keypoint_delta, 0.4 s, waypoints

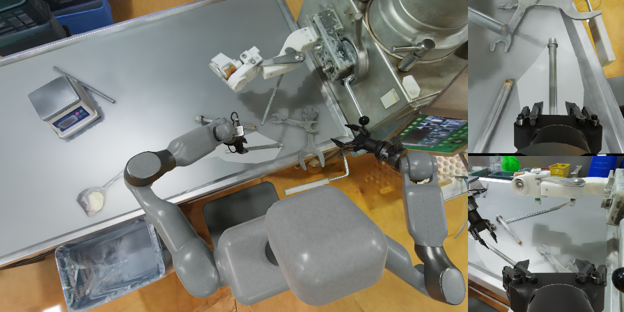R 440 944 350, -55 59 59, 73 -1 68, 89. L 66 1153 348, 43 90 5, 12 0 -99, 47. Camera 1212, 0 97 25, 100 0 0

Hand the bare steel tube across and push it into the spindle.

L511548502498502504499501495
